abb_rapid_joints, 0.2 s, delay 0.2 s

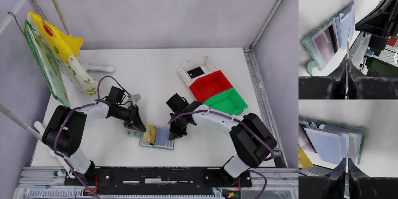R joints 41 93 53 -38 -12 50, 177 -67 33, 1 30 -95, -12 -94 -30, 4. L joints -22 98 46 -17 57 -24, 206 60 67, -13 -86 -50, -8 -49 87, 1. Camera -134 2 972, 48 3 -88, 1 -100 -3
T_ROB_R: MoveAbsJ [41.1,92.9,53.0,-37.5,-12.1,49.6], vmax, fine, tool0;
T_ROB_R: g_MoveTo 3.7;
T_ROB_L: MoveAbsJ [-21.5,98.2,46.1,-17.1,57.3,-24.1], vmax, fine, tool0;
T_ROB_L: g_MoveTo 0.5;

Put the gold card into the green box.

T_ROB_R: MoveAbsJ [30.8,76.8,43.9,-31.4,-29.0,44.2], vmax, fine, tool0;
T_ROB_R: g_MoveTo 30.0;
T_ROB_L: MoveAbsJ [-21.5,98.3,46.4,-17.9,57.4,-23.2], vmax, fine, tool0;
T_ROB_L: g_MoveTo 0.0;
